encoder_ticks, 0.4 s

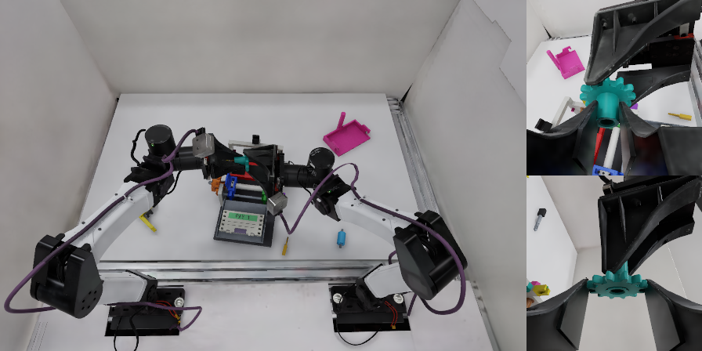R joints 33 81 43 40 -53 -83, 281 19 282, 7 100 2, 9 -3 100, 56. L joints -22 75 53 15 62 17, 283 41 287, 11 -99 -5, -98 -10 -19, 22. Camera -170 -14 946, 53 -1 -85, -1 -100 0
2423,2966,2539,2499,1450,1107,56,1799,2904,2655,2224,2756,2237,22

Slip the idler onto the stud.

2423,2966,2540,2498,1450,1107,15,1799,2904,2654,2224,2756,2237,35
